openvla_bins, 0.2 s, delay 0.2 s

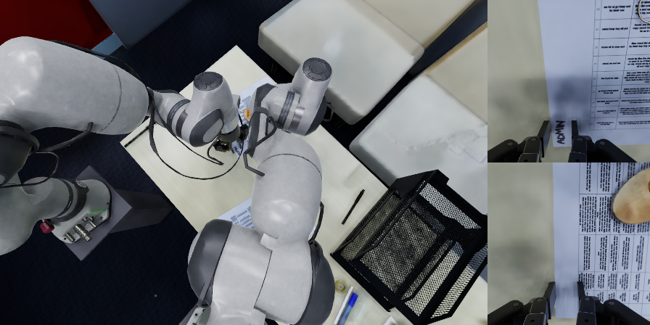R 174 -160 883, 0 16 99, -57 -81 13, 28. L -30 -55 862, 16 38 91, 84 -53 7, 29. Camera 852, 0 -19 -98

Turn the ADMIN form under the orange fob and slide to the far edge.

126 125 129 129 127 124 81 128 128 128 128 128 128 82
